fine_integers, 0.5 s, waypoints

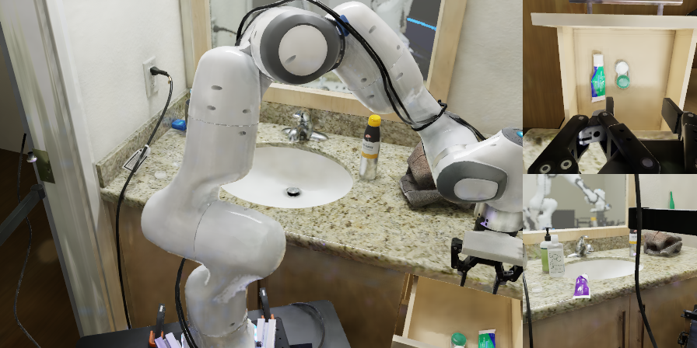R -12 -531 71, 0 0 -100, 53 85 0, 58. Camera -699 57 845, 83 -17 -54, -20 -98 0
-1211,-53088,7127,8696,30175,0,5780

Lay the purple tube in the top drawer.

15566,-50253,5708,10216,29846,495,5795
